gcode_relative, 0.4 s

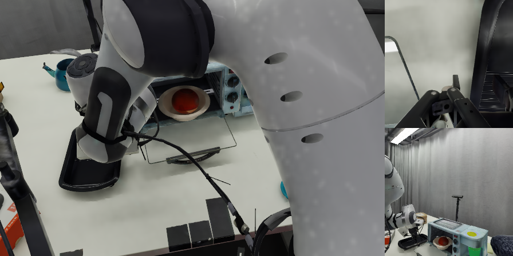R 560 318 29, 23 -3 -97, 7 100 -1, 48. Camera -109 197 722, 72 -9 -69, -15 -99 -4

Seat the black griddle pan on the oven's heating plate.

G91 G1 X-0.1 Y-0.1 Z-0.2 A0.0 B0.0 C0.0 S47.7
